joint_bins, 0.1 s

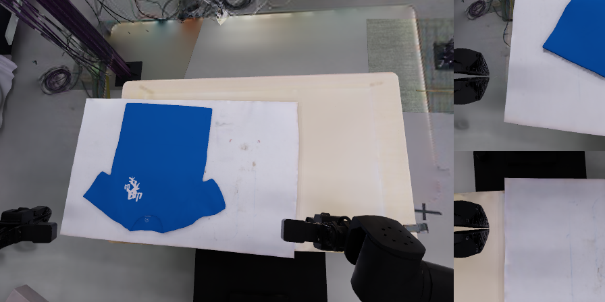R joints -33 -51 78 -130 -8 72 32, 238 -143 75, 1 18 -98, 100 -7 -1, 0. L joints 77 97 15 -72 3 -5 -14, 255 686 72, 20 18 -96, -98 7 -19, 0. Camera 297 -3 881, 20 12 -97, 2 -99 -12

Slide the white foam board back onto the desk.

127 129 129 129 128 128 128 0 130 130 128 128 128 129 130 1
